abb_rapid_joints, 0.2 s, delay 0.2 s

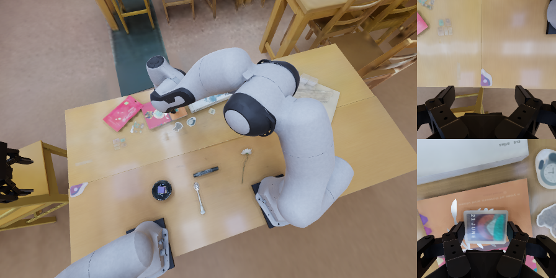R joints 20 44 11 -93 -11 136 86, 597 28 36, -1 0 -100, -100 9 1, 59. L joints 9 -36 19 -144 11 110 66, 317 497 340, 0 -1 -100, -100 1 0, 85. Camera 89 -1 862, 30 -11 -95, -33 -95 1
T_ROB_R: MoveAbsJ [20.1,44.4,11.2,-93.0,-11.3,136.0,86.5], vmax, fine, tool0;
T_ROB_R: g_MoveTo 59.4;
T_ROB_L: MoveAbsJ [9.0,-35.6,18.6,-144.4,10.9,109.6,66.2], vmax, fine, tool0;
T_ROB_L: g_MoveTo 85.0;

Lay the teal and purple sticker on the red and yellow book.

T_ROB_R: MoveAbsJ [20.2,44.4,11.1,-93.0,-11.6,136.0,86.8], vmax, fine, tool0;
T_ROB_R: g_MoveTo 70.2;
